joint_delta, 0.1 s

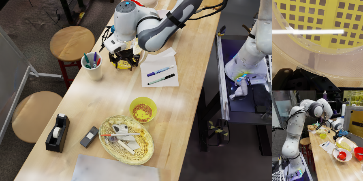R joints -17 21 26 -116 -5 141 -74, 610 92 22, 5 11 -99, -99 11 -4, 69. Camera 521 647 872, 2 -45 -89, -100 -7 1

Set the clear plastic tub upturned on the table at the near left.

R507503492508483490518501
